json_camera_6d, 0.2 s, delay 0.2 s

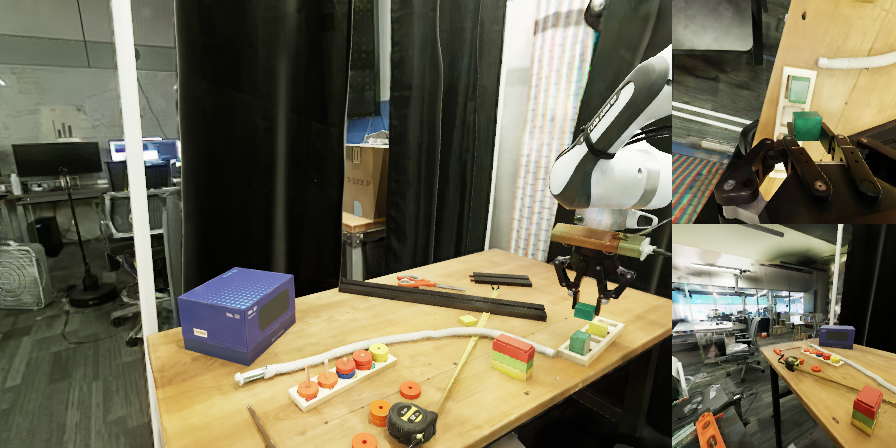R 506 166 774, 0 97 23, -72 -16 68, 32. Camera 448, -3 -97 -24
{"arm": {"position": [0.506, 0.166, 0.774], "rotation": [-0.695, 0.169, -0.699, -0.719, -0.157, 0.677], "gripper": 0.032}}

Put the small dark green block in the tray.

{"arm": {"position": [0.525, 0.196, 0.779], "rotation": [-0.783, 0.150, -0.604, -0.622, -0.169, 0.765], "gripper": 0.000}}
